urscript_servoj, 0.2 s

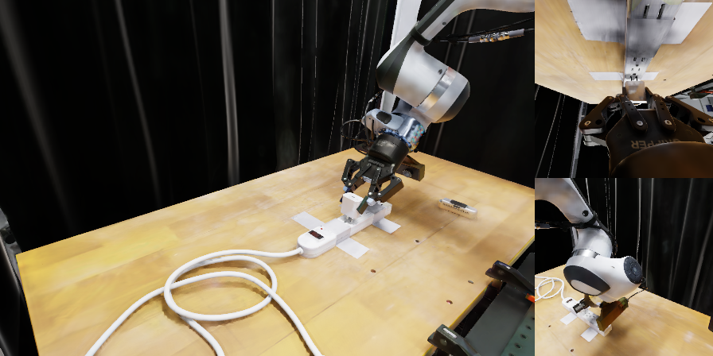R joints -44 32 25 -123 38 128 -142, 497 -18 67, -1 72 -69, -100 -2 -1, 42. Camera 113 533 432, 70 -57 -43, -62 -79 3
servoj([-0.7595, 0.5662, 0.4302, -2.1527, 0.6607, 2.2256, -2.4805])
rq_move(133)

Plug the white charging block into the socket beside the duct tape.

servoj([-0.7555, 0.5914, 0.4269, -2.1473, 0.6604, 2.2459, -2.4926])
rq_move(249)
